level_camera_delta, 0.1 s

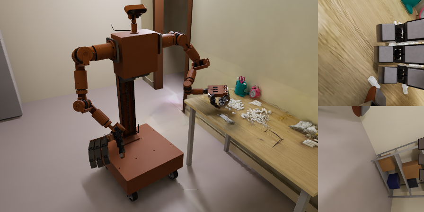R -259 970 1148, 46 80 -39, 71 -7 70, 114, tips -129 -30 147, -226 -162 111, -205 -196 107, -176 -221 95. L 514 978 1816, 1 100 9, 79 -6 61, 14, tips -135 67 121, -115 87 115, -86 108 115, -64 132 104. Base. Camera 987, 0 47 88, 100 0 0

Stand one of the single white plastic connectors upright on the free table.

Rt500500500i501500501m500500500r500500500 L499496500501500500499t500499501i500500500m500500500r500500500 B500500500
